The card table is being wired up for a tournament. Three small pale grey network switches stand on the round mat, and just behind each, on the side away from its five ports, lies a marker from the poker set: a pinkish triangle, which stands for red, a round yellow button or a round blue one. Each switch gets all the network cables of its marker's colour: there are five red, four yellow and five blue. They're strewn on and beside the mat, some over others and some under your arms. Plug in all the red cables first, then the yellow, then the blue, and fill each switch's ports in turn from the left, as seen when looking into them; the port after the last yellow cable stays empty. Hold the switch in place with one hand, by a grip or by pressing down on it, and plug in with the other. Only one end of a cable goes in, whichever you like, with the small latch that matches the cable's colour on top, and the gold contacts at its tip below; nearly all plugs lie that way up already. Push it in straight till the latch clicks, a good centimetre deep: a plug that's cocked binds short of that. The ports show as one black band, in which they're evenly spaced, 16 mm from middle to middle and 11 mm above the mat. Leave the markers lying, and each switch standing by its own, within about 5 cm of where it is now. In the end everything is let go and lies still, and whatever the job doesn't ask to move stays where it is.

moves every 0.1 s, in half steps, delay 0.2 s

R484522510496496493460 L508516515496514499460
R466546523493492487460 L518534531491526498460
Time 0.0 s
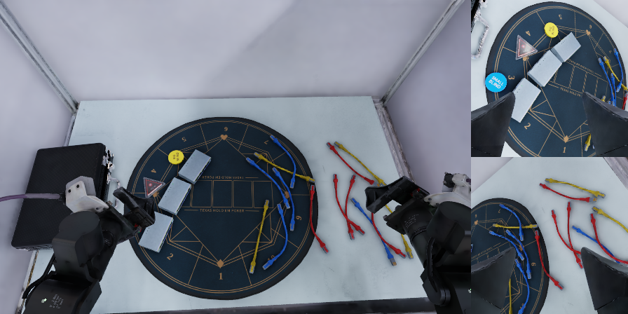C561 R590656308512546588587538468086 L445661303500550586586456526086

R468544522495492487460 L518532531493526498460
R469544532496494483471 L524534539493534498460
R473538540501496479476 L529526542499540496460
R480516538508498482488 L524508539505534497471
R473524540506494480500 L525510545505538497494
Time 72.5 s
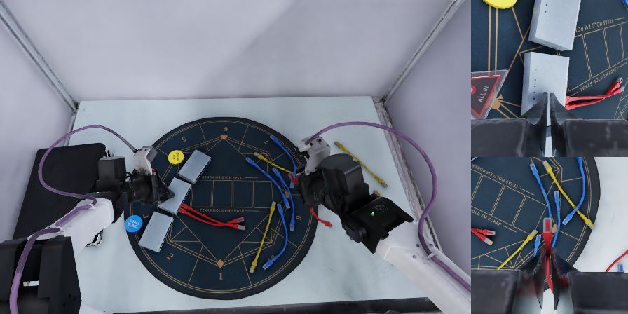C561 R542669321465566567589500546006 L457702326556565551582449474000

R389442508524460515494 L489550455473498509500
R394436513525462517494 L489550455473498509500
R388436513525460517494 L489550455473496509500
R385438511523458517494 L489550455473496509500
R389440510523460517494 L489550455473496509500
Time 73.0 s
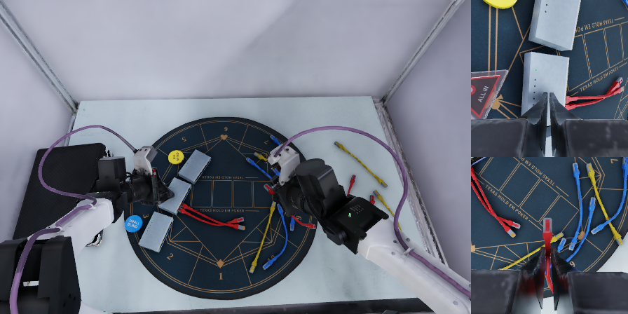C561 R527672315452568555576501565006 L457702326556565551582449474000

R384442505521458520494 L489550455473498509500
R384442503521458520494 L489550455473498509500
R388440504521462520494 L489550455473496509500
R384448503522458522494 L489550455473496509500
R384460503520454522494 L489550455473496509500
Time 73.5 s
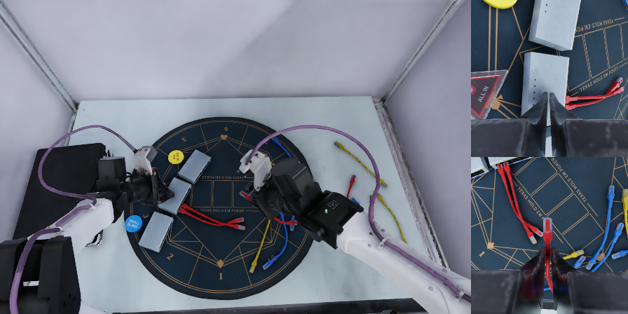C561 R510672312439567541558503581006 L457702326556565551582449474000

R401460509519460520495 L489550455473496509500
R407480516519470520495 L489550455473498509500
R417494522522482522494 L489550455473498509500
R414510527522488522494 L489550455473496509500
R426500526522492522494 L489550455473496509500
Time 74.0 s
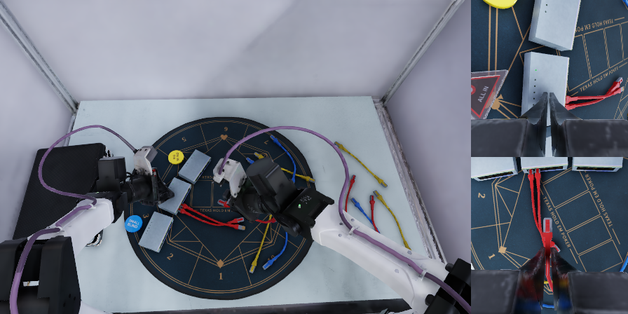C561 R498678309432567528542505590006 L457702326556565551582449474000

R435516528519494518494 L489550455473498509500
R443526530517496519494 L489550455473496509500
R442536534517498519494 L489550455473496509500
R447530529516498517494 L489550455473498509500
R447520527516498517494 L489550455473496509500
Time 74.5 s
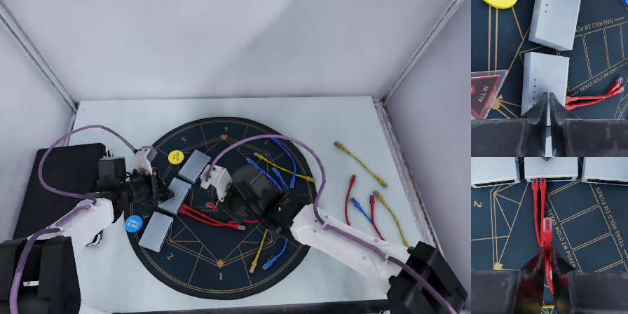C561 R491688311429565528540504592006 L457702326556565551582449474000

R443502530519500518494 L489550455473496509500
R444494534519500520494 L489550455473498509500
R448492533517500519494 L489550455473496509500
R452488532517502519494 L489550455473496509500
R454478532517502519494 L489550455473496509500
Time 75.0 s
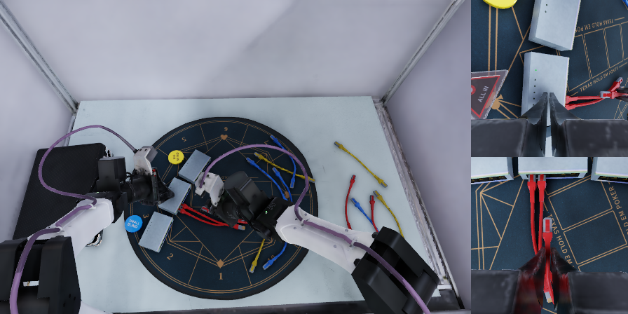C561 R487699312429566526538504592006 L457702326556565551582449474000

R454472530517502519494 L489550455473496509500
R454470530517502519494 L489550455473496509500
R454470530517502519495 L489550455473496509500
R454470532517502519494 L489550455473498509500
R454464532517502519494 L489550455473498509500
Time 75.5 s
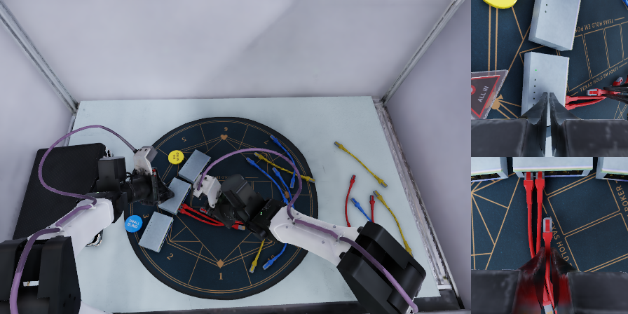C561 R486703312430566527538504592006 L457702326556565551582449474000

R456458531517500519495 L489550455473496509500
R458452529517500519494 L489550455473496509500
R458448529517500519494 L489550455473498509500
R458448529517500519494 L489550455473496509500
R458448529517500519494 L489550455473496509500
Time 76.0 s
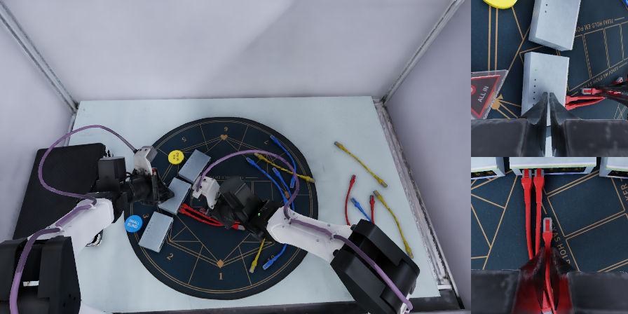C561 R485705313430566527539504592006 L457702326556565551582449474000

R461452528517500519494 L489550455473498509500
R470464522512502516494 L489550455473496509500
R483478516509502510495 L489550455473496509500
R492488508503502505494 L489550455473498509500
R497494505 L489550455473496509500
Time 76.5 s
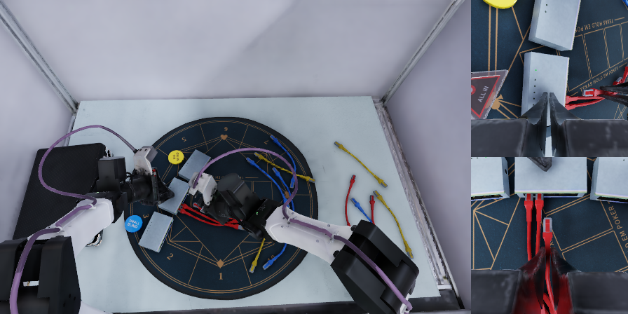C561 R480700316425559531538501592006 L457702326556565551582449474000

L489550455473496509500
L489550455473496509500
R503504497 L489550455473496509500
R503504497 L489550455473496509500
R504504499 L489550455473498509500
R504504499 L489550455473498509500
R501504498 L489550455473496509500
R501504498 L489550455473496509500
R502504500 L489550455473498509500
R502504500 L489550455473498509500
R502504500 L489550455473496509500
L489550455473496509500
L489550455473496509500
L489550455473498509500
L489550455473498509500
R493510504 L489550455473498509500
R483516508 L489550455473498509500
R481518509 L489550455473496509500
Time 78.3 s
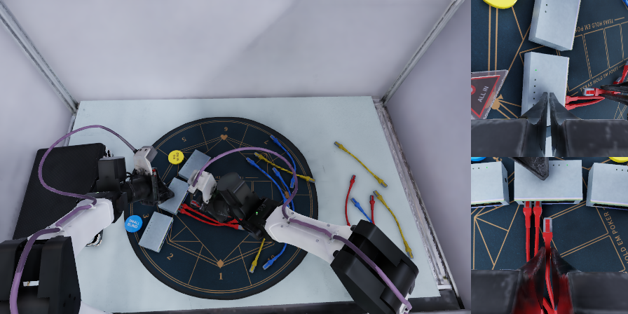C561 R480699317425558532539500592006 L457702326556565551582449474000

R481518507 L489550455473496509500
R483512504 L489548455473498509500
R481506505 L489550455473498509500
R481506505 L489550455473496509500
R484506502 L489550455473496509500
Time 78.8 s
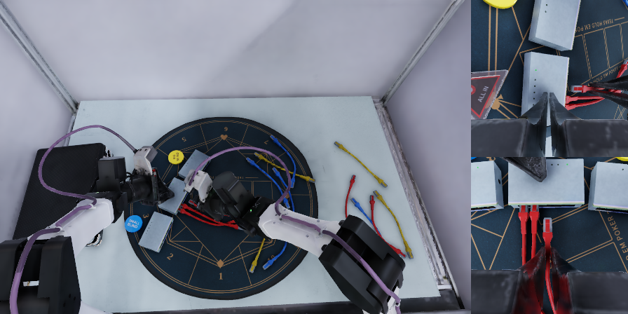C561 R477703319425559531539501592006 L457702326556565551582449474000

R488502501 L489550455473496509500
R492498500 L489550455473496509500
R492492502 L489550455473496509500
R492492502 L489550455473498509500
R492492502 L489550455473498509500
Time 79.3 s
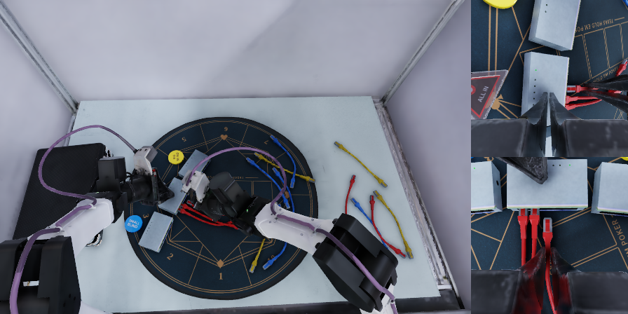C561 R476705319426559530539501592006 L457702326556565551582449474000

R494494499 L489550455473496509500
R490496502 L489550455473496509500
R487498505 L489550455473496509500
R487498507 L489550455473496509500
R493500506 L489550455473498509500
